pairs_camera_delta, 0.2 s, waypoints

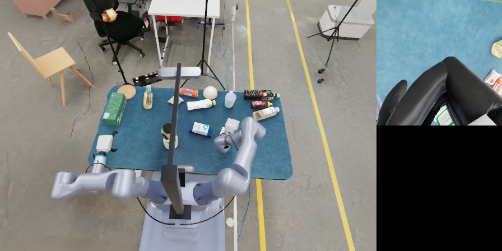R 259 31 1320, -32 36 88, 36 -81 46, 92, tips -24 76 135, -35 156 140, -32 79 89, -45 82 71, -59 81 57. L -447 100 1211, 29 3 96, 5 -100 2, 92, tips -1 76 137, 13 156 144, 18 81 91, 33 83 75, 50 82 65. Camera 1274, 0 -50 -87

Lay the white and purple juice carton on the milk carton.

R: position x=+4 y=+4 z=+6 rotation rx=+0.1 ry=+0.6 rz=+0.2 grip=+6 thumb thumb_x=+0 thumb_y=+1 thumb_z=+0 index index_x=+0 index_y=+0 index_z=+0 | L: position x=+0 y=+0 z=+0 grip=+5 thumb thumb_x=+0 thumb_y=+1 thumb_z=+0
